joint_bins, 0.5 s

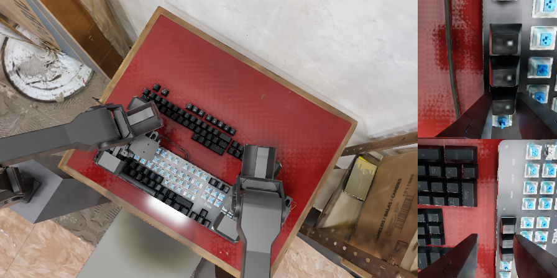R joints 25 99 83 -71 0 113, 295 -171 124, 4 3 -100, -100 -2 -4, 23. L joints -35 102 67 -52 -2 52, 266 130 39, 6 0 -100, -100 -4 -6, 12. Camera 292 -84 890, 8 6 -99, 53 -85 0

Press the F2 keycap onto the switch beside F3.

128 128 128 128 128 128 67 128 128 127 129 128 128 66
